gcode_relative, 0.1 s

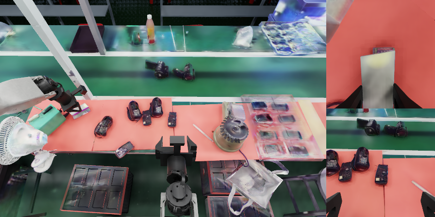R 449 -241 205, 93 1 -36, 2 -100 1, 89. L 672 257 45, 12 -16 -98, -80 -60 0, 33. Camera 229 -206 766, 53 2 -85, 3 -100 0

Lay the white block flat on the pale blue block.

T2 G91 G1 X0.8 Y-0.4 Z-1.7 A-0.1 B-0.1 C0.1 S23.3
